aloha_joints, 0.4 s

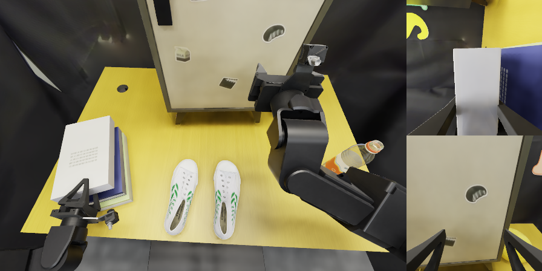R joints -21 25 58 -124 13 -63 54, 524 -134 392, 100 -5 -7, -5 -100 -1, 76. L joints 14 -58 -102 86 -65 65 -75, 349 342 141, 99 3 -11, -11 -4 -99, 36. Torso joints 12. Base. Camera 217 25 651, 50 -1 -87, 0 -100 1
[0.249, -1.020, -1.777, 1.495, -1.136, 1.134, -1.316, 0.36, -0.372, 0.430, 1.020, -2.157, 0.234, -1.106, 0.943, 0.76, 0.012, 0.000, 0.000, 0.000]

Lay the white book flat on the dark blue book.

[0.202, -0.981, -1.717, 1.428, -1.113, 1.152, -1.258, 0.00, -0.372, 0.430, 1.020, -2.157, 0.234, -1.106, 0.943, 0.76, 0.012, 0.000, 0.000, 0.000]
